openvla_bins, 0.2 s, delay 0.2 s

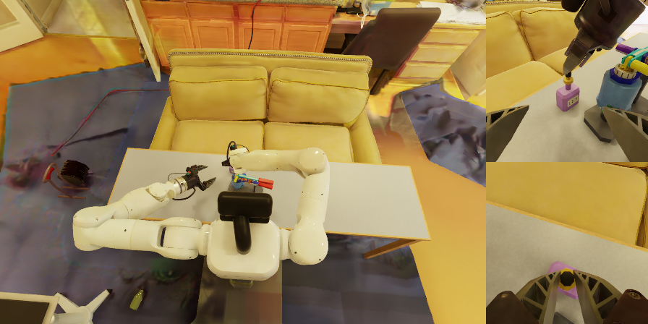R -46 1 1349, -12 1 99, 97 -23 12, 13. L -169 60 1269, 71 -30 64, 63 68 -38, 79. Camera 1500, 0 -49 -87

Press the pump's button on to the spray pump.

128 125 127 128 128 128 0 128 128 128 128 128 128 235
